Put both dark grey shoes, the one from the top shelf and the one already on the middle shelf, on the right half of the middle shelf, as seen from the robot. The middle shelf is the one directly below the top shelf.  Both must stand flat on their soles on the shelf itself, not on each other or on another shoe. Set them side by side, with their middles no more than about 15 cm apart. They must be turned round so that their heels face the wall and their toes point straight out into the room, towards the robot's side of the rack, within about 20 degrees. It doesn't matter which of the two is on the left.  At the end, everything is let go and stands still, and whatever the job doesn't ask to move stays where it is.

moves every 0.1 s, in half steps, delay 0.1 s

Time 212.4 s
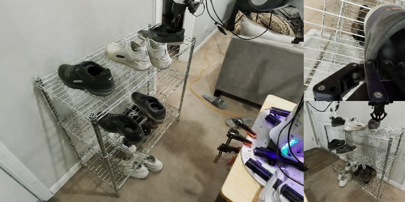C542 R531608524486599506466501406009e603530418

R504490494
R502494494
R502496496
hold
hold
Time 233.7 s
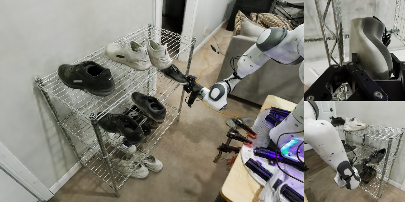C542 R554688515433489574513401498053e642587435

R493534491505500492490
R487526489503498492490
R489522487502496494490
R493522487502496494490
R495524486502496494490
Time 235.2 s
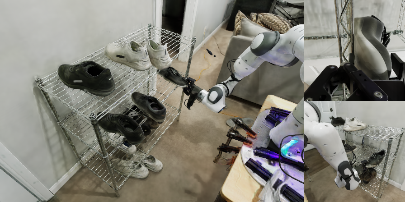C542 R553692515433489574510401495065e637590434

R500506496496500498510
R501506494
R501506494
R501506494
R500506496
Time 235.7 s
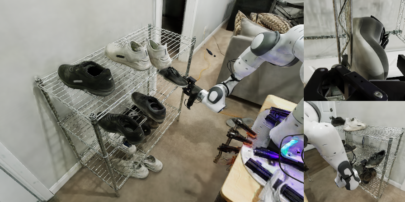C542 R553692515433489574511401495080e637590434

R502504498
hold
hold
R502496502
R509494493500494498500
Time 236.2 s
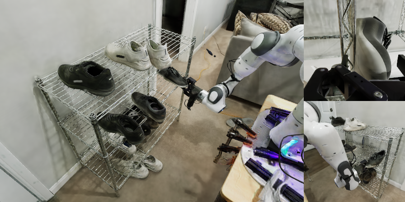C542 R553693515433491574510401496080e637590434

R517494485500488496500
R539492463499474492500
R559488443497460488500e517430515
R574484426495448486500e517412517
R581474419493442485500
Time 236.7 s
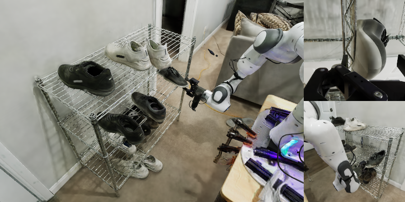C542 R559694510426495567505400497080e640585435

R560454413492442475469
R534440409491442467469
R500424404492444453473
R474416399491446439482
R459408396494446431492
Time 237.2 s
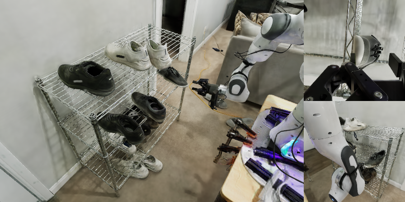C542 R570689497410513542485401498052e641565436

R455402394496446427500
R461400394496446425500
R471400397496450425500
R476402402498452428500
R478402406498454430500
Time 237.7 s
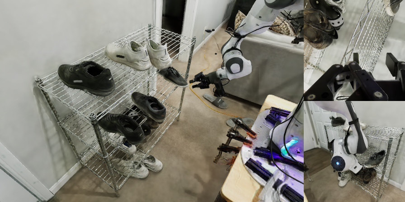C542 R563675480417555514444418487048e624532426

R477404410498454430500
R475406414500456430500
R471408417502458432500
R469412419504460434500
R457426418509468441500
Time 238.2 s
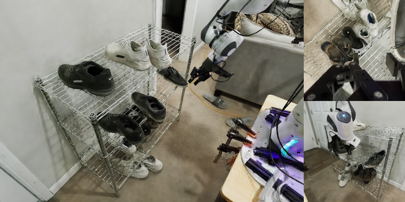C542 R559660463450586493420451465048e611510405

R447438419512474447500
R425462415520484457500
R411480414523490466500
R389502412530498476500
R375518413535502487500
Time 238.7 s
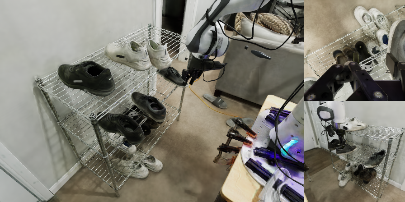C542 R548652447479598497416481449048e601503386

R363530416539506493500
R356542418541508495500
R373544437537506495500
R385540454532506497500
R415528487522504498500
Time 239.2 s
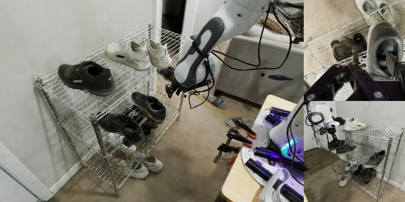C542 R527657428484597519414496449048e587507369

R441516511514502499500
R458506527508500501500
R468500527
R466498521
R465500513
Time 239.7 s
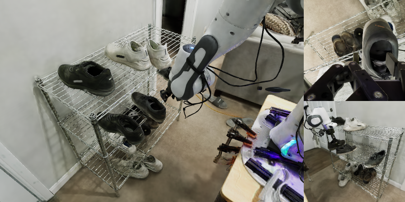C542 R522659426485595526413500450048e580512361

R469502505
R480506502
R492508499
R498506496
R502502496
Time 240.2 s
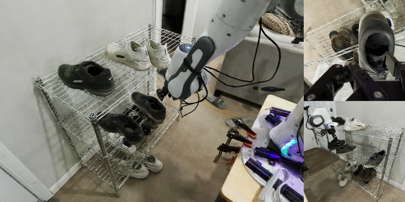C542 R518659428484595527414500449048e579514361

R502498496
R502496496
R502496496
R502496496
R500496496
R500496496
R500496496
R500496496
R502496496
R502496496
R502496498
R502496498
R502498498
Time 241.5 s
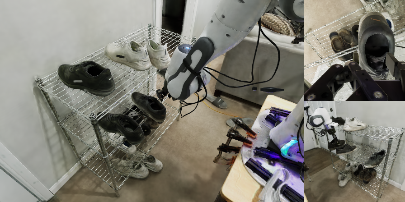C542 R517660428484595527414500449048e579514361

R504498498
R504500498
R504500498
hold
hold
hold
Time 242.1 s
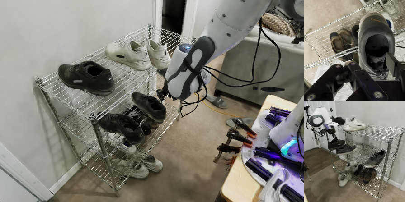C542 R518660428484595526414500449048e579514361

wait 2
R498508506502500500500
R495516510504498502500
R490540523510496505500
R485564537513492507500
R484586549515490507500
R479602556515490507500
R475604556513492507500
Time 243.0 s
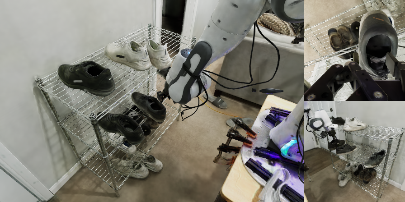C542 R518664430481594530415500447048e576518366

R470602550510494505500
R466598541506494504500
R465594535504496504500
R467580529504496504500
R474570528504496502500
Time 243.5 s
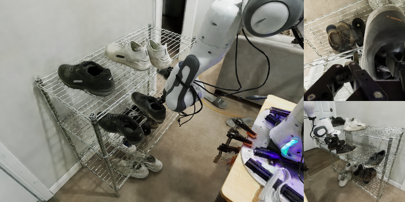C542 R515678436479592533416500445048e570530375

R478552520
R483540517
R487530513504496502460
R489524511502496502460
R493524509502498502460
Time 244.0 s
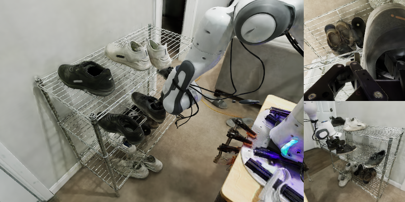C542 R513683438479592533416501445040e568536377

R493524509502498502465
R495522510502498502474
R498518506502498502484
R494512501500498502491
R494510499500500500491
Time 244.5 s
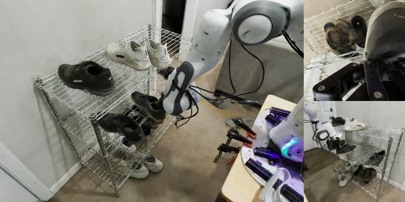C542 R513685439477591534417500444009e568537379

R494512498500500500491
R494512498
R494512498
R494512498
R494512498
R501506494
R505502492
R517488483
R530476474
R537468471
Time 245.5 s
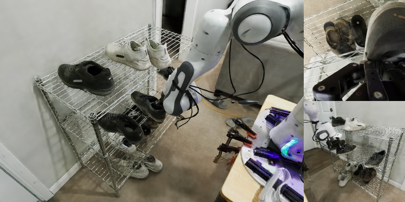C542 R513685439477591535417500444009e568537379

R541460469
R536460475
R528460482
R519460490
R513460493
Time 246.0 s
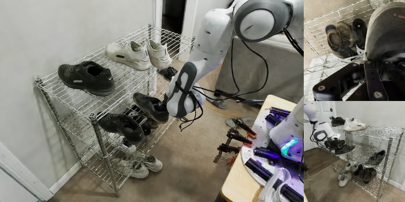C542 R517685436478591534417501444009e569536380

R510460495
R509462493
R506464495
R504470496
R502480498
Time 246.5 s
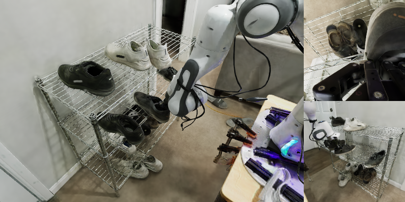C542 R518682435477591534417500444009e570533379

R502492498
hold
R498508500
R498508502
R496508502
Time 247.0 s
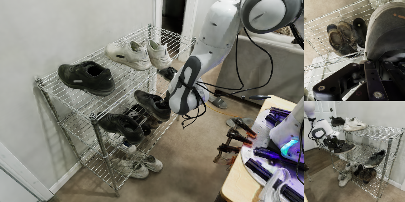C542 R519679435477591534417500444009e572530379

R496508504
R496508504
R501494506494500499491
R509480511490498499491
R528446522478500496491
R543408532466502497491
R561380535462514499491
R576362532462524499491
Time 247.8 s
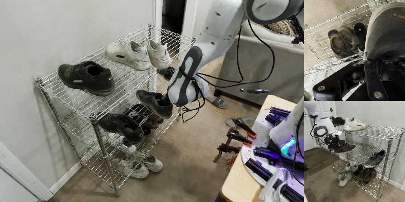C542 R522675439480594526416496446009e577525383

R589368519466538499491
R594384506470552497491e592396456
R595400498472564496491
R595410496474568494491
R594412500475570492491
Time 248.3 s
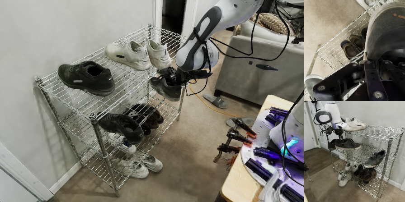C542 R536654447484598512405488473009e593507382

R592410506477572492491
R589404514479572488491
R587398519483570487491
R580392529490568479491
R573388534494566473491
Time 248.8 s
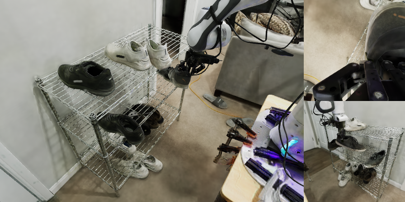C542 R552639452493600504402493517009e604498376

R564382548499564464491
R557376559504564458491
R544378574508562454491
R533382585512562451491
R508396593516562455491
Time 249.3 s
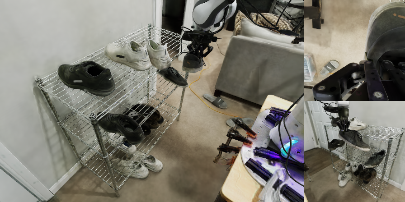C542 R562619459513599498415512551009e610494374

R489410603520562457491
R457432611523562464491
R432450615525564470491
R402466616528566480491
R384476619529568484491
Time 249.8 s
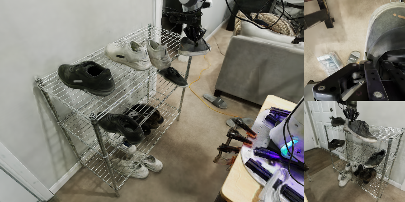C542 R555604473525597497441518578009e599502378

R378484616529566488491
R374488612527564490491e407650601
R391500599525556490491
R408510587521548492491
R440526565515534491491
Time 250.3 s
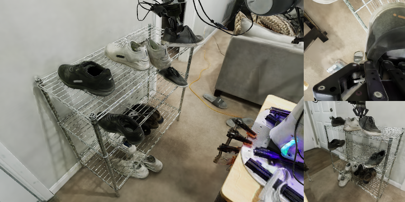C542 R533601489524597501472506596009e583520389

R462536547511524489491
R479536530509516489491
R488532521507512491491
R495518512507512491491
R499506508507510493491
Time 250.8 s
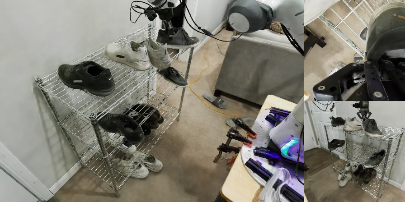C542 R526607496526597502481503598009e579533397

R503502506505510492491
R503500506504508494491
R505502506504508494491
R506502504505508492491
R506502504505508492491
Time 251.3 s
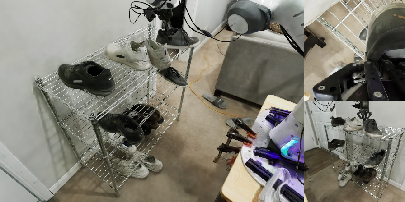C542 R525607496526597503482502598009e579534398

R506500504502506494491
R505498506502502494491
R507496507
R506496504
R504496500
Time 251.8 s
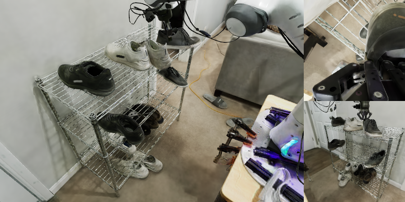C542 R526608497528596503485501599009e579536399

hold
hold
hold
hold
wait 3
R500500498500500500532
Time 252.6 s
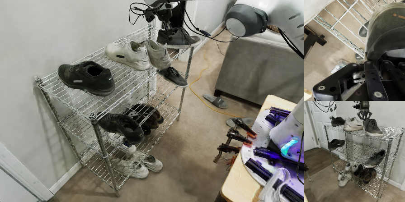C542 R526607497529596504485501599009e579536399

R500500498500500500532
R500500498500500502531
R500502496500502502521
R500504496498502502512
R501504494
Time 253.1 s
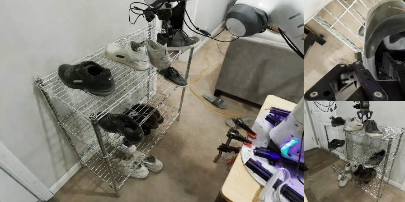C542 R526607497529595504484500599040e579536399

R501506494
R501506494
R500504496
R498502496
R496500496
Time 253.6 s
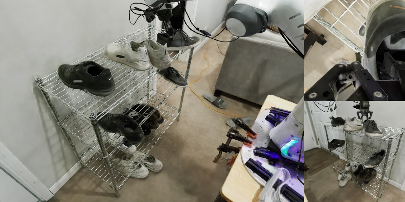C542 R526607497530595504485501599042e579536399

R496500498
R496500498
R498488498499500506500
R500476498499500510500
R504442500498500522500
R508414503497498534500
R527406508494488542540
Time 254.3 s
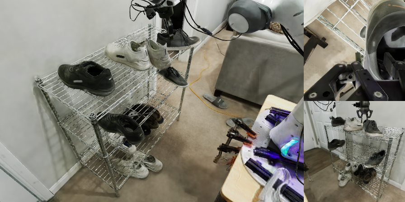C542 R526603496524597503487501599042e581531398

R547410510494476548540
R577438517494458550540
R601466521496446552534
R616490524495434554525
R622502524497428554516
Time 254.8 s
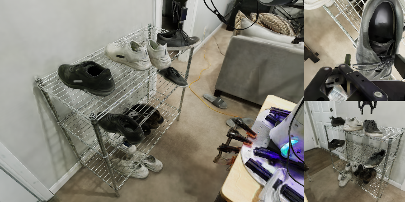C542 R536589500496600500468498595076e593513394

R622502526499426554507
R622498532503426554500
R617494538507426555500
R617494540507428555500
R607502541511434557500
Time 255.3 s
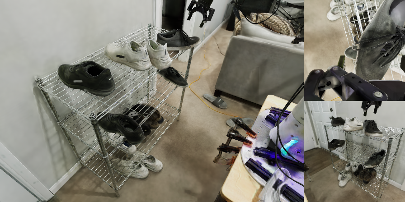C542 R559590504465593488433484572088e610505397

R596510546517440558500
R580528551525450560500
R566546554529460563500
R550564552534472567500
R542574550538480571500
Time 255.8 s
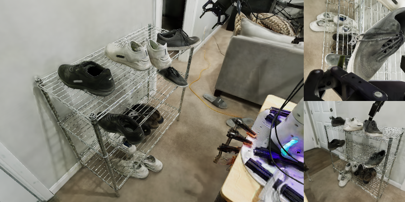C542 R574591508435574480427448545088e621508407

R538580547540488574500
R538582545540492576500
R540580548542494576500
R542582550542494578500e578622599
R544582552542496578500e586650604
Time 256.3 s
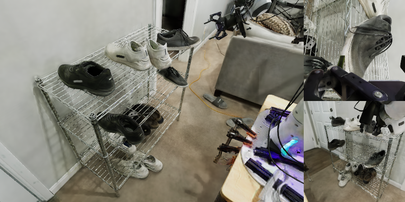C542 R577603512408537487461412526088e630518418

R545582556541496580500
R543574556536498567500
R542568552534498555500
R532552545525498534500
R525534536519498518500
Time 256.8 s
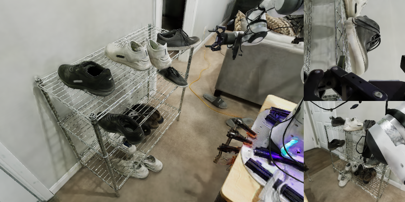C542 R581614515401496489503400508088e641539432

R521522532513500507500
R522514526510500501500
R524514522508500501500
R527520518506502501500
R525522514
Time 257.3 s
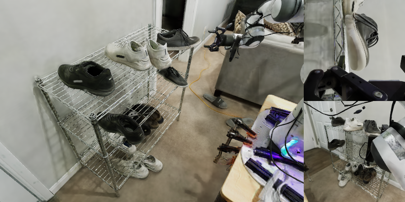C542 R581615518401491488509400503088e643547434

R519518510
R512510505
R502502504
R496496502
R496494500
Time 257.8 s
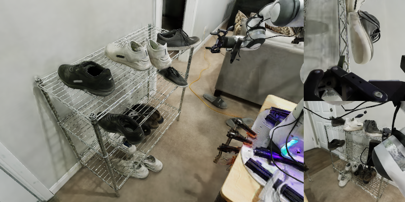C542 R585618520401490489510400502088e645551435

R496496498
R496498496
R496500496
R498500496
hold
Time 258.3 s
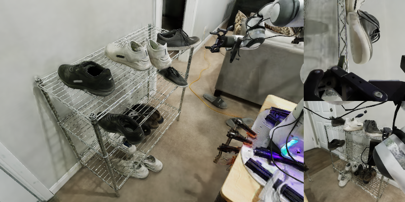C542 R584617520401490488509400501088e645551435

hold
hold
hold
R500496498
R500496498
hold
